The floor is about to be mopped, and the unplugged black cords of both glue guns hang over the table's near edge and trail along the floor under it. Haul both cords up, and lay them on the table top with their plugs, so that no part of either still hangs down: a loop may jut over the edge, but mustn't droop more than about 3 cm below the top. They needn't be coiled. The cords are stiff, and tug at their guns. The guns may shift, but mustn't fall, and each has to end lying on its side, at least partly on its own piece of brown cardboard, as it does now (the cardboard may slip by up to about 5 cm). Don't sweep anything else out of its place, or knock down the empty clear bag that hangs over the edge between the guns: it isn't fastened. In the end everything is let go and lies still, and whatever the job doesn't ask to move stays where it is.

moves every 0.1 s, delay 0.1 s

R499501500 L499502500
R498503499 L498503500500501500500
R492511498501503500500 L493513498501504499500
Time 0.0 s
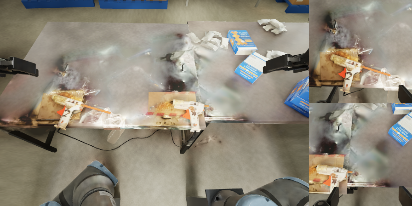C560 R594588326501587550600498501088 L407589323497587549600501503088

R487519496502506499500 L488523497502507499500
R476534493503510499500 L478542494504513498500
R467547490504514498500 L470558491505518497500
R457561487506518498500 L460576488507523497500
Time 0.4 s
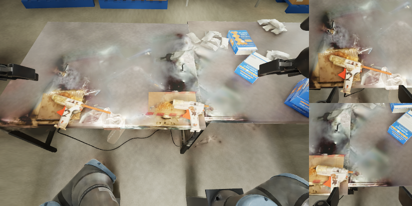C560 R591593325504586551600498496088 L404594322501586550600500497088

R450572485507521498500 L454588486508527496500
R445578484508523497495 L449596485510529496494
R442582484509524497495 L447601484510531495494
R440583483509525497493 L446604483511532495492
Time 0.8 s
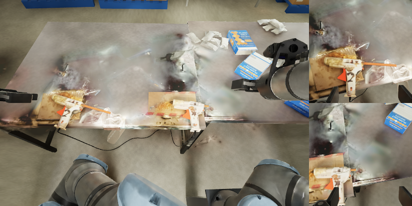C560 R580609322514584552598496479088 L393615319515583553597498476088

R440584483510525497490 L446605483511532495490
R439584482510525497500 L446606482511532495493
R439585481509525497500 L446606482511532495500
R440586481509525497500 L450608483511530495494
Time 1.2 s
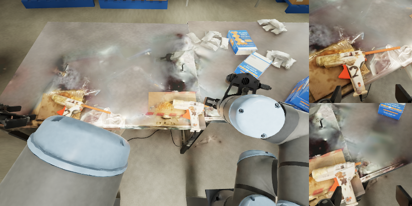C560 R565630318527580553591496459080 L380640316533578553587497450080

R440586480509525496500 L454609483511528494500
R442587480509525496500 L463613484511521493495
R444588480509524496500 L471614485512516492495
R451590481510521495500 L482617486512509491494
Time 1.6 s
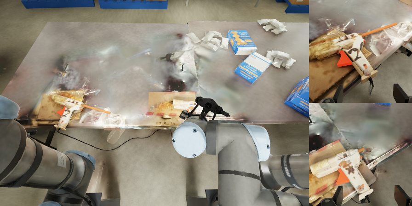C560 R550650313541575551580497440078 L368666312549571551573499432075

R457593482510519494500 L492619487512504490494
R469597484511514492494 L500620491512500490493
R480600486512510490494 L504621493511497490495
R490603487513505488491 L508621499509495491495
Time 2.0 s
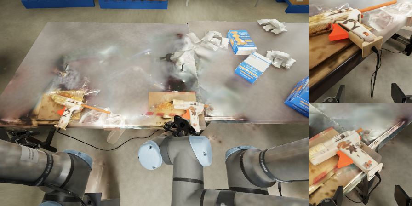C560 R539672309553569550569499428078 L364694309557562554569500428070

R498605489513502487490 L511621504507495493500
R504605492513500487494 L513621510505494495500
R508606494513500487500 L514620515503494497500
R513605499511499488500 L514620518502494498500
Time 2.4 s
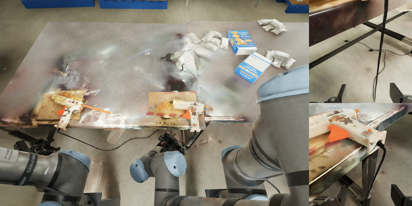C560 R537698307561557555567500426069 L366724309558554560572500431067

R517605504510499489500 L515620521501494499500
R519600508508499491500 L516614522501494499500
R521595511507500493500 L515609521500495500500
R520580512505500495500 L513592518500495500500
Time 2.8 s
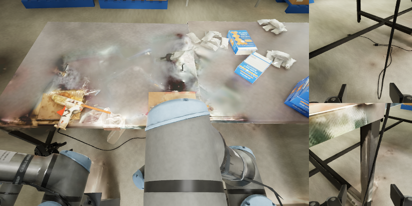C560 R540722307566546559567500426067 L369752314556553564576500434066

R518566511504500496500 L511577515500496500500
R513547509503500497500 L509554511
R509531506 L506537507
R505519504 L504521505
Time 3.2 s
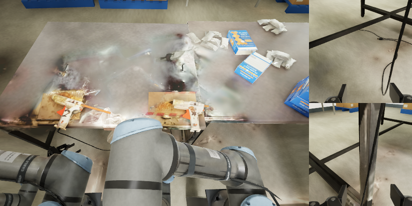C560 R544739310567542561567500426067 L372771318553553566578500437066

R503510502 L502512503
R502505501 L501506502
R501503500 L501503501
hold
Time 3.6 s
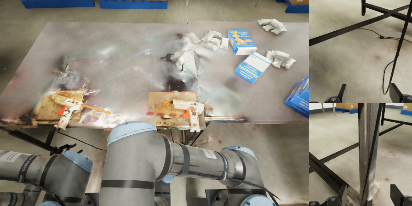C560 R545742310568541562567500426067 L372775318553553566578500438066

hold
hold
hold
hold
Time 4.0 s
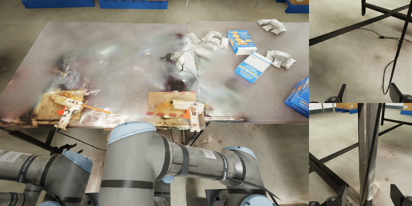C560 R545743310568541562567500426067 L373775319553553566578500438066

hold
R502501501 L501500500
R504502503 L503501500
R514507509500500500492 L510503499
R524512515500500500492 L517504499
R532517521500500500484 L525506498
R538520526500500500484 L531507498
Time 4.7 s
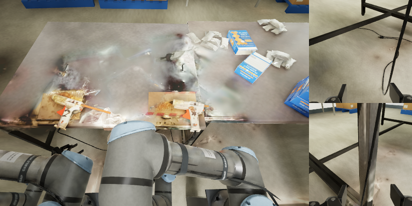C560 R548744312567541562567500426064 L374776318553553566578500438066

R538525525500502500478 L534508498500500500494
R538528522499503501479 L536508498500500500494
R532539512497509503471 L537509498500500500492
R526549502496513505473 L537509499
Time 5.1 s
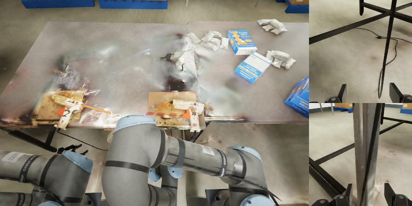C560 R557750318568541561566500425046 L382778318553553566578500438064

R518565494494520508478 L534510502500500500491
R512578489493526511481 L531511505500500500494
R506589489493528512492 L526512510500500500490
R501595491493529513494 L523514514500500500491
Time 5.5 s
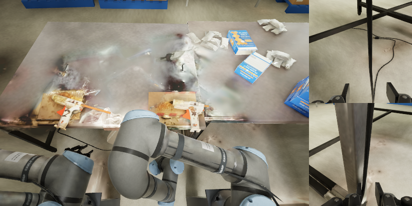C560 R562765317573548548555501416022 L390781318553553566578500438057

R498595494494527512500 L520514516500500499489
R496592497495525512500 L516514517500500500491
R497573498496519509489 L512511514500500500467
R497554499497514507489 L509509511500500500469
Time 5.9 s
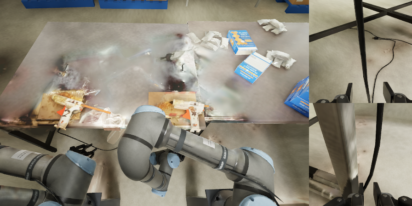C560 R561787316577558528534501406018 L395784322553553566578500438048

R499534500499508504482 L506505507500500500460
R499519500499505502482 L503503504500500500460
R500509500500502501491 L501501502500500500465
R500504500500501500493 L500500501500500500480
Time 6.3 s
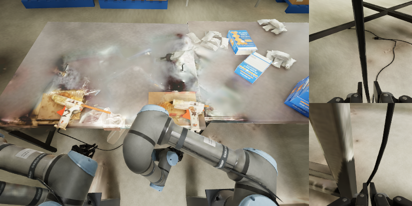C560 R561797315576561520526500403005 L397785324553553566578500438016

L500500500500500500489
L500500500500500500495
hold
hold
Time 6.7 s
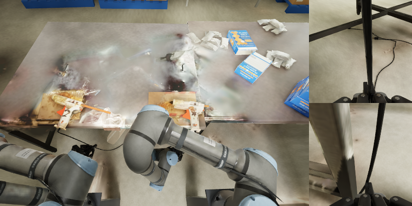C560 R561798315576561520525500403000 L397785324553553566578500438005

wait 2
R499499500
R497498501
R489491502500497500519
R481485504500495499519
R467475507500491499540
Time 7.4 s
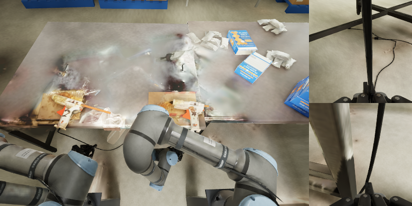C560 R560797316577561520525500403000 L397785324553553566578500438005

R457467509500489498540
R455466509501488498540
R456467509501488498540
R466474507501491499533
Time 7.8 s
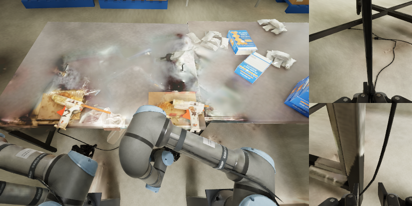C560 R552791317576560526533500406037 L397785324553553566578500438005

R475481505500493499526
R484488503500496499515
R491493502500498500508
R495496501
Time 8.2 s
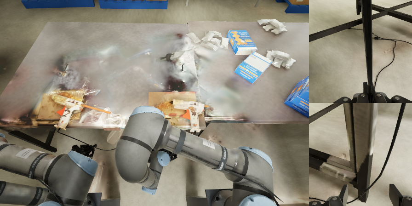C560 R546786319575559531538500408065 L397785324553553566578500438004

R496498501
R497499501
R498499500
hold
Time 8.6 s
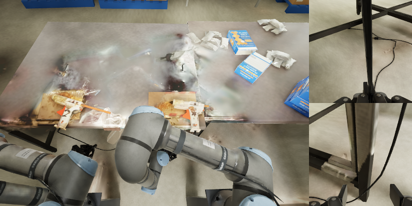C560 R545785319574559531539500408066 L397785324553553566578500438004

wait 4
R503501499
R506502498
R518506493500503500485
R531509488499506500485
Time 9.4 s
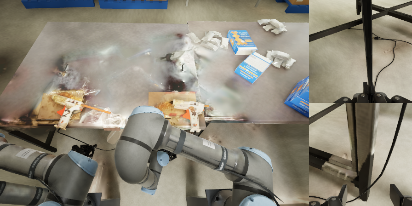C560 R544785319574559532539500408066 L397785324553553566578500438004

R542514485499508500473
R550517484499509500473
R549520489500508500480
R546522494500506500482
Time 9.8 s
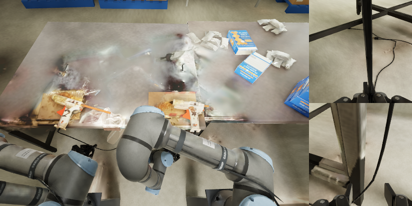C560 R553788316575560527534500406046 L397785324553553566578500438004

R540523500500504500488
R536523503500502500490
R527518504500501500478
R520514504500500500480
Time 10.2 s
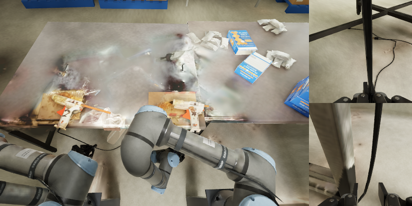C560 R562793315576560524531500405032 L397785324553553566578500438004

R513509503500500500470
R508505501500500500471
R505503501500500500484
R503502500500500500487
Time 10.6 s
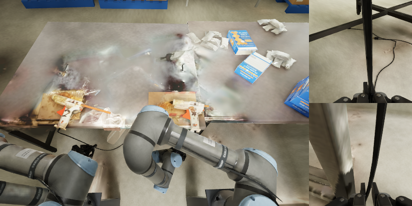C560 R566796316576560525531500405009 L397785324553553566578500438004

R502501500500500500495
R502501500499501500495
R502501499499501500495
hold
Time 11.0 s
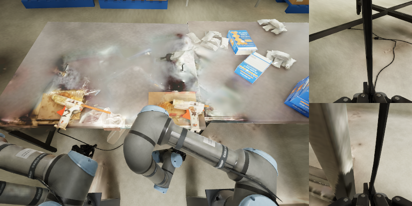C560 R566796316576560524531500405005 L397785324553553566578500438004

hold
hold
hold
hold
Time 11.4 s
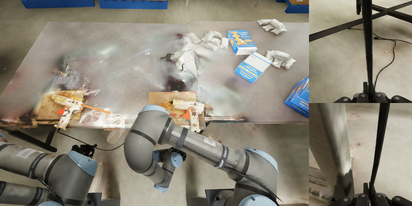C560 R567796316576560523530499405005 L397785324553553566578500438004

R497498500 L497499499
R495496500501499500495 L495498498499501500496
R483486498500498502495 L480490495498503502496
R470477496500496504495 L466483492496505504496
R451462492498495507495 L443473487494507507496
R436450489497493509495 L426464482492510509496
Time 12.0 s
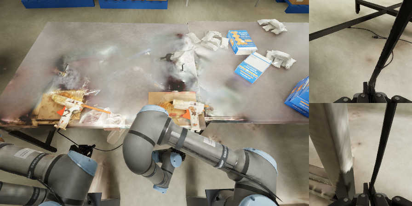C560 R564794315575561524531500405005 L393784323554555564577500436004

R424440486496492511495 L412457478490511510496
R417434484495491512495 L403452476489513511496
R416428483495491513495 L398448475488513512496
R417424483495491513495 L396446474488514512496
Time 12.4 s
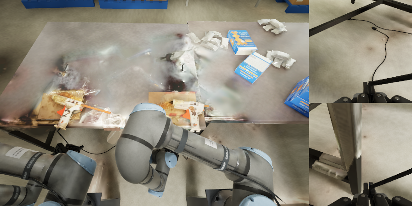C560 R547781313568568527537500407005 L374775318554563555571500429004

R424416483495492513495 L399439475489513512496
R430411483494492513495 L403433476489513512496
R437405483494493513495 L410423478490512512496
R443401484494494513495 L416416480491512512496
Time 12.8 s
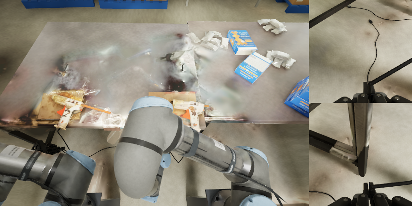C560 R528761309558576528543500410005 L350761313553573542562500422004

R448398485494496513495 L422409482492511512496
R452396486494497512495 L426405483492511512496
R460393491495502512495 L433400486493512512496
R467391495495507511495 L439397489493514512496
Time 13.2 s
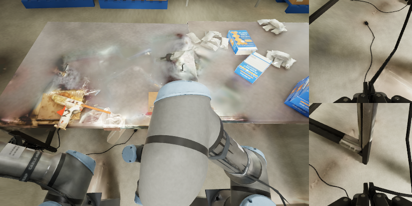C560 R514737305549583525546500411005 L330741308549581532555500416004

R476389501496513511495 L452392496494517512496
R483387506496518511495 L463388502495520512496
R488388512497521511495 L474385508495523512496
R492389517497523511495 L482384513496525512496
